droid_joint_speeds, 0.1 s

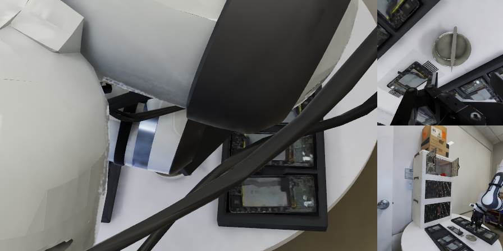R joints -48 33 31 -148 -13 183 -58, 457 -34 113, 20 22 -95, -76 65 -2, 82. Camera 0 -207 864, 53 14 -83, 8 -99 -12

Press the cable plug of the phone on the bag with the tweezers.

[0.01, 0.00, -0.01, 0.02, -0.01, -0.02, 0.02, 0.00]
